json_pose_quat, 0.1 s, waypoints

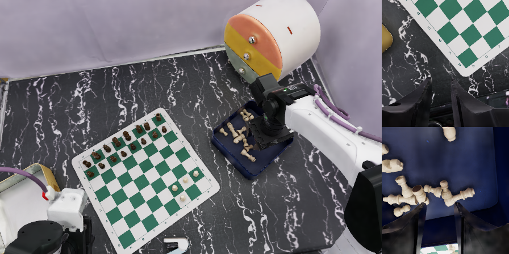R 366 -233 60, 7 -16 -99, -98 -19 -3, 37. L 183 230 154, 56 -14 -82, -25 -97 0, 24. Camera 144 2 754, 39 -7 -92, -18 -98 0
{"right": {"position": [0.366, -0.233, 0.060], "rotation": [0.039, 0.769, -0.634, 0.075], "gripper": 0.037}, "left": {"position": [0.183, 0.230, 0.154], "rotation": [0.036, 0.946, -0.120, 0.298], "gripper": 0.024}}

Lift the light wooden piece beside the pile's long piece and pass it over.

{"right": {"position": [0.360, -0.240, 0.056], "rotation": [0.050, 0.756, -0.649, 0.068], "gripper": 0.038}, "left": {"position": [0.182, 0.230, 0.154], "rotation": [0.036, 0.946, -0.123, 0.297], "gripper": 0.027}}
